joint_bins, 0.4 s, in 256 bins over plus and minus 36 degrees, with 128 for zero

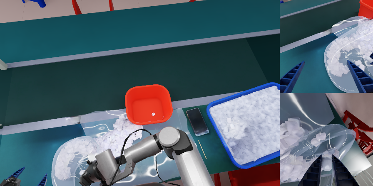R joints -81 -13 86 -97 126 -47 -23, 221 229 92, 0 53 -85, -70 60 38, 22. L joints 31 25 56 -124 -88 -77 -35, 251 418 207, 76 -31 -57, -40 -92 -4, 102. Camera 142 -36 1115, 42 -7 -90, -16 -99 0

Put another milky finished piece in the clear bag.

133 141 133 149 130 136 122 0 128 128 128 128 128 128 128 255
